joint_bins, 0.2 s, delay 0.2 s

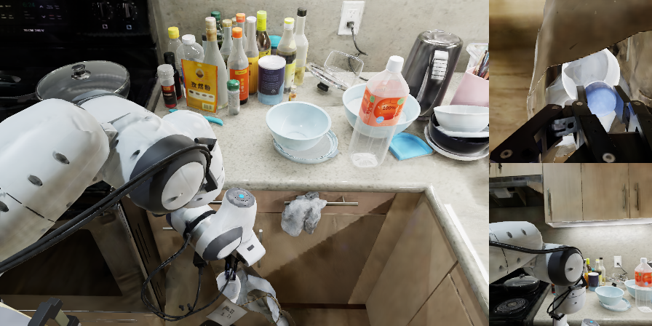R joints -20 72 4 -100 6 168 47, 512 -142 -289, -5 10 -99, 94 33 -1, 32. Camera 33 -372 655, 68 26 -68, 35 -94 0

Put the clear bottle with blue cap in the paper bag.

128 128 128 128 128 128 128 0
